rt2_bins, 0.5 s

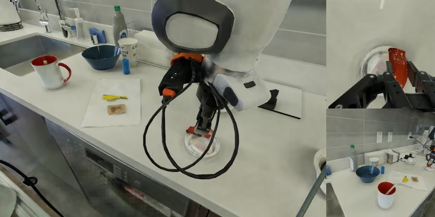R 406 -334 58, 10 18 -98, 97 20 14, 28. Camera 66 -427 399, 67 40 -63, 51 -86 0

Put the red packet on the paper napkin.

0 141 176 129 129 129 151 254
